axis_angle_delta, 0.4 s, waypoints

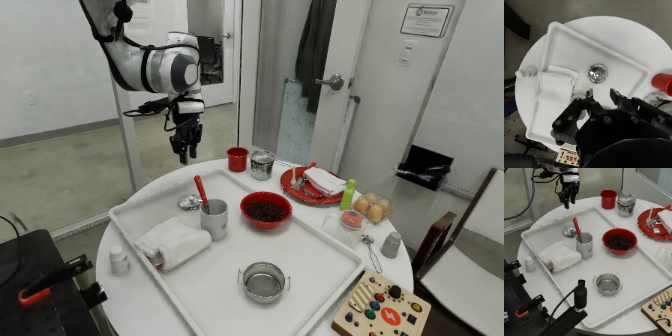R 576 273 190, -2 0 -100, 93 37 -2, 41. Camera 166 -363 588, 64 58 -50, 69 -72 5

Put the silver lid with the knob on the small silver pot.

position: 0.9 0.8 -11.0; rotation: -0.12 -0.38 -0.92 2.6; gripper: 4.2
